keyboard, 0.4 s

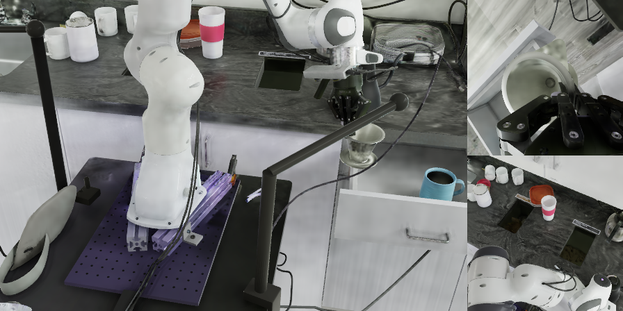R 303 766 1263, 8 92 -37, -60 34 73, 11. Camera 807, 0 56 83, 100 0 0

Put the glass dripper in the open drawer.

> d22 f4 s9 e1 x11
